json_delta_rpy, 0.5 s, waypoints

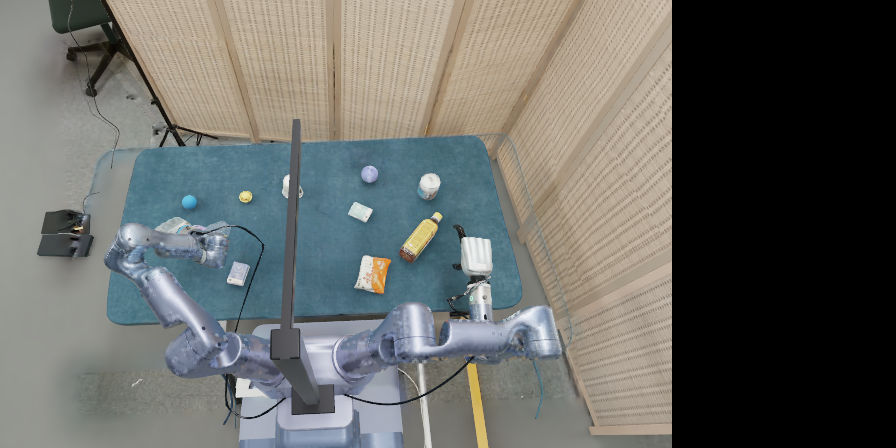R 306 -414 231, 50 49 -71, 81 0 58, 101, tips -42 73 130, -47 160 128, -50 72 89, -62 74 75, -78 69 66. L 383 394 155, -6 5 -100, 71 71 -1, 27, tips -18 87 118, -4 114 153, 16 64 116, 31 67 102, 47 63 92. Camera -169 -46 1322, 46 -2 -89, -3 -100 0

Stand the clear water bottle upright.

{"left": {"position": {"x": 35.2, "y": -37.9, "z": 44.0}, "rotation": {"roll": 20.2, "pitch": 18.8, "yaw": 2.9}, "grip": 0.16, "thumb": {"thumb_x": 0.0, "thumb_y": -0.3, "thumb_z": 0.5}}}
